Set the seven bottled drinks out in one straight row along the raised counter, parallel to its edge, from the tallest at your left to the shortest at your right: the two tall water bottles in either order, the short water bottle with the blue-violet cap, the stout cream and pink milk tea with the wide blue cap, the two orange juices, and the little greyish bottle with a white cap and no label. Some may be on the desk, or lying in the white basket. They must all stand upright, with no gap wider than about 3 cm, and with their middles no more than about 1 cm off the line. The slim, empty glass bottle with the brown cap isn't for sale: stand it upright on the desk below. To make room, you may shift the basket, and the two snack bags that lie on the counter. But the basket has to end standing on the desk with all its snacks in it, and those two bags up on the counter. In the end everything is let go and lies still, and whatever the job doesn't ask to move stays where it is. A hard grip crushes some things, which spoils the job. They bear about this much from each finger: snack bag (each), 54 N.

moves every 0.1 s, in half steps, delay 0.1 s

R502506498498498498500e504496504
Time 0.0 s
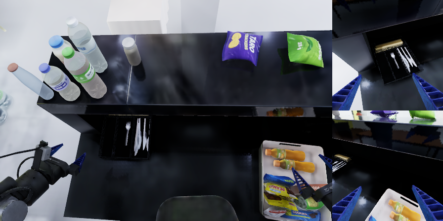C566 R596699285461527588591497541104e595651168 L390701300530557577594498465104e378668183

R506520496491492489500e511484513
R513540491479486477500e525466527
R523554487472480468500e532452542
R533566482464472462500e541446560
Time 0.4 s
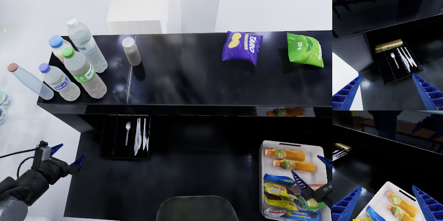C566 R598707283458544579586490551104e600646174 L390701300530557577594498465104e378668183

R545572478458468456500e544442577
R557574481457464452500e543444592
R567574484455462451500e542454606
R573570492455462451500e538466616
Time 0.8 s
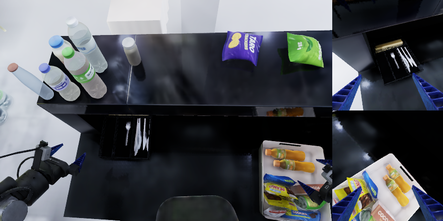C566 R609723279463580547563484576104e608636192 L390701300530557577594498465104e378668183

R574566502456462454500e531480624
R571562514460462456500e525496624
R565560524466466460500e518512617
R552558533472470464500e510524609
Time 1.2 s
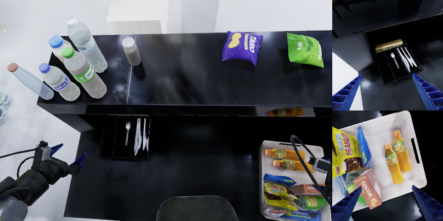C566 R624737281485598513535493594104e614634217 L390701300530557577594498465104e378668183

R540554534478472469500e505534594
R528550536481476475500e502538578
R518544531487484481500e498536564
R511532523491490487500e498528544
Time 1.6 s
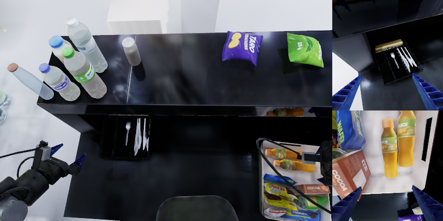C566 R630748288503600498517501599104e615640234 L390701300530557577594498465104e378668183

R507518510494494492500e499518524
R504506506e500508508
hold
hold
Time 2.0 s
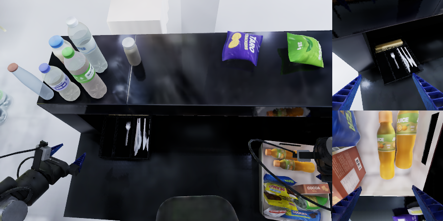C566 R631750290507600496514503599104e614643238 L390701300530557577594498465104e378668183

hold
hold
R502512498500500500460
R502524498500500500460
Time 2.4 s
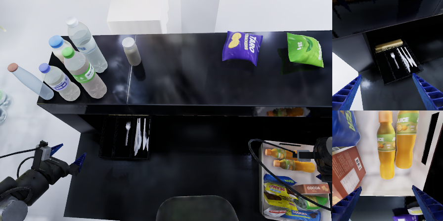C566 R631751290507600496514503599089e614644239 L390701300530557577594498465104e378668183

R502530498500500500469
R504528496500500500488
R506528496
R504530496
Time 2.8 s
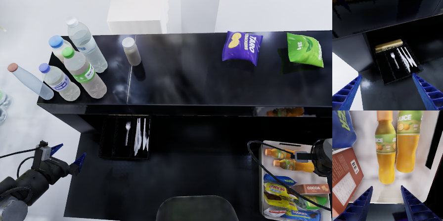C566 R632757290507600496514503599058e614646241 L390701300530557577594498465104e378668183

R502530496
R504528496
R506528496
R504528496
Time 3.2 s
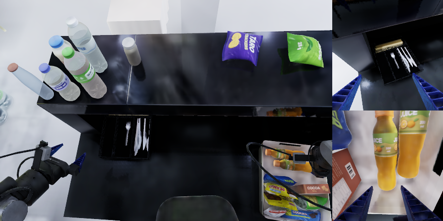C566 R633763289507600496514503599058e614649243 L390701300530557577594498465104e378668183

R502528496
R502530496
R502528492496500500500
R501526486494500500500
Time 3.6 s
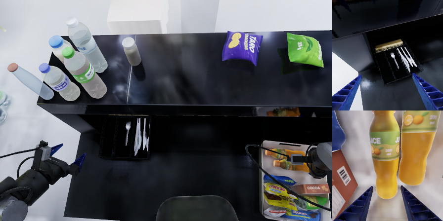C566 R633769289507600495514504599058e614652245 L390701300530557577594498465104e378668183

R497516480494502502500
R493508474492502502500e496494508
R487504473492500502500e496492508
R479502477492500502500
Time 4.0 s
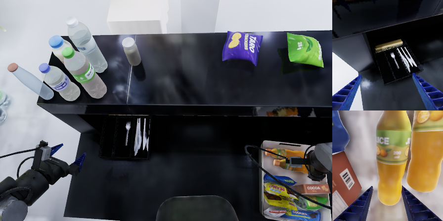C566 R632771285507599491515508599058e613653246 L390701300530557577594498465104e378668183

R483502487
R482502493
R480502499500502500500
R480500499
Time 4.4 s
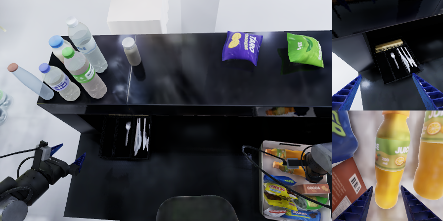C566 R628771283506599489517510598058e613652247 L390701300530557577594498465104e378668183

R484500499500502500500
R484500499
R484500499
R486500501500502500500
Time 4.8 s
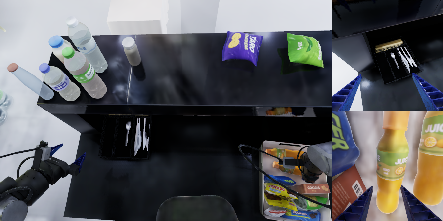C566 R625771284506599489518510598058e613652247 L390701300530557577594498465104e378668183

R488500501
R488502501
R488502499
R488500499
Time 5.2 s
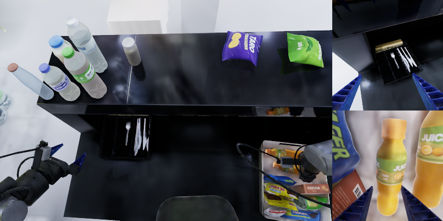C566 R623771284506599489519510598058e612652248 L390701300530557577594498465104e378668183

R490500499
R492500500
R492500500
R492500500
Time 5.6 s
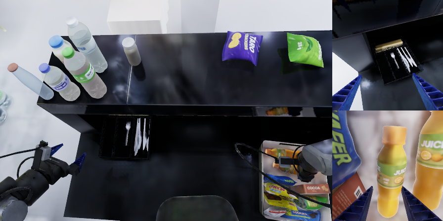C566 R621771284506599489519510598058e612652248 L390701300530557577594498465104e378668183

R492502500
R492502500498502502500
R492500500
R494500502
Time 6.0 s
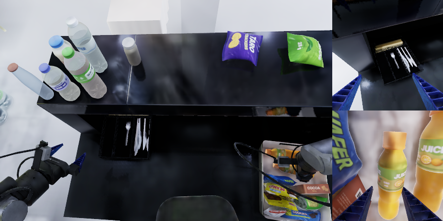C566 R620771284505599488520511597058e612652248 L390701300530557577594498465104e378668183

R492500504
R490500503
R490500501
R490500501
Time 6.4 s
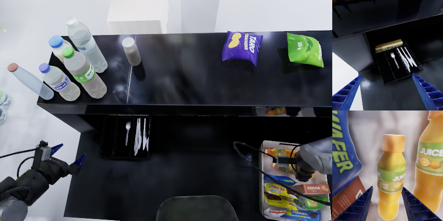C566 R619771284505599488520511597058e612652249 L390701300530557577594498465104e378668183

R494498502
R496498502
hold
hold
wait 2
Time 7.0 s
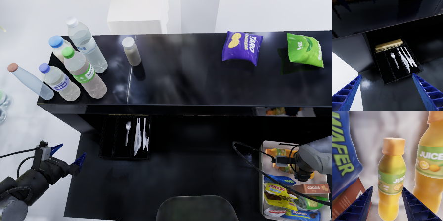C566 R618771285505599488520511597058e612652249 L390701300530557577594498465104e378668183

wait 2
R498504504502508498493
R494508508502516498493
R494508506500510500475
R502506502500504500477
